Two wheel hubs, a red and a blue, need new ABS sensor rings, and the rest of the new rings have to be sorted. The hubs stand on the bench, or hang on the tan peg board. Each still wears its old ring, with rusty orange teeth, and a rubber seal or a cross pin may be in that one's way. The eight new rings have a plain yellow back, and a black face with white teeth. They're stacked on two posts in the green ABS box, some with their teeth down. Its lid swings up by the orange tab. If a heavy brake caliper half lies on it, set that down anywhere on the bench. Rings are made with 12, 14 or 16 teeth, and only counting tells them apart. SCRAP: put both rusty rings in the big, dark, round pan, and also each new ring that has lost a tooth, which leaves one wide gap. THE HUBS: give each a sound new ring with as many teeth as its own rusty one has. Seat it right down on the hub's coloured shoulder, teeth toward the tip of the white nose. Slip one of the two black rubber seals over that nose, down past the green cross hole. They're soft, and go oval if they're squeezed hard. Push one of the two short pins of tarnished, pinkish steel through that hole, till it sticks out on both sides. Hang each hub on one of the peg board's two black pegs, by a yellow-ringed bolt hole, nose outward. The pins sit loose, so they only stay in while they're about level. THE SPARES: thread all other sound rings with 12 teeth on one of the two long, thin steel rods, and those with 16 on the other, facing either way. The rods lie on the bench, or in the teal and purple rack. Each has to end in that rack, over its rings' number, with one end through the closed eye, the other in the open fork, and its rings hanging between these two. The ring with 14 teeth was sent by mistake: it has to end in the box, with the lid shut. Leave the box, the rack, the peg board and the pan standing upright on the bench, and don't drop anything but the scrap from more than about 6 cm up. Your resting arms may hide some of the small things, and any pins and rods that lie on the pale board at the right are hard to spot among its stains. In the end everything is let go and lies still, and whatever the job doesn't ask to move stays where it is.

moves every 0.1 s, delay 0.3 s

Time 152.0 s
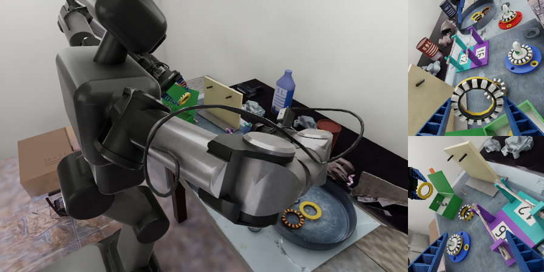C538 R538626417464540584578563504075e522570315 L482623470572538442432552449064e380554507

R479488526505496509500 L512489493489497489490
R470483536506494512500 L522483486484497483490
R461478546508493515500 L533477480479496477490
R457476551509492517500 L528482481482496482490e524556509
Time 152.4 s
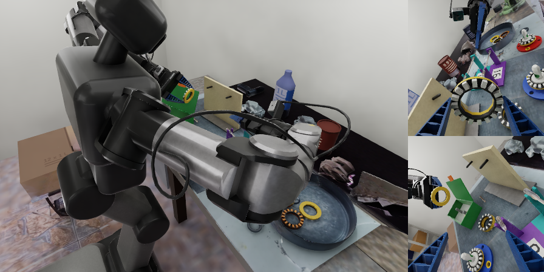C538 R529621427454529584569572513075e526576320 L487618467580515441444554437064e385561511

R457477550509492517500 L520487486487497488490e513546502
R468482539507494513500 L510493496494498494490
R477487527505496509500 L503497499
R490493514503499505500 L501498501
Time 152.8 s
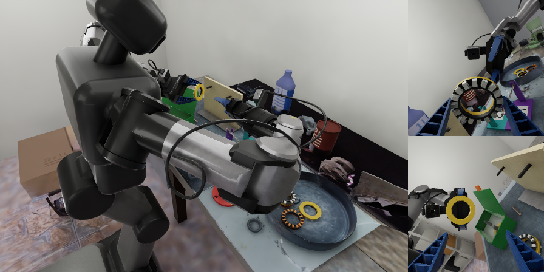C538 R513613446442508581549583527075e530585331 L498610460582479446461550422063e395577516

R497497504
hold
hold
hold
